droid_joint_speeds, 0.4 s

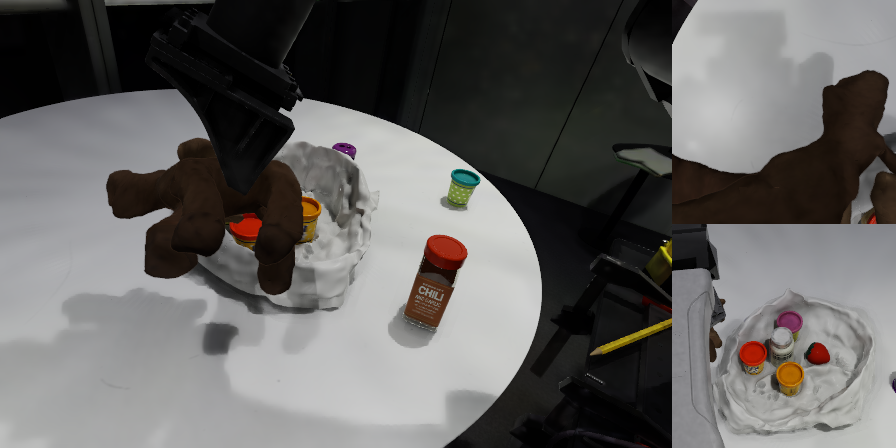R joints 29 139 146 -72 -12 -18, 443 272 183, 25 38 -89, 77 -64 -5, 39. Camera 213 468 348, 45 -69 -57, -78 -62 13

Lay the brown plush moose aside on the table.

[0.25, 0.06, -0.08, 0.10, 0.14, -0.07, 1.00]
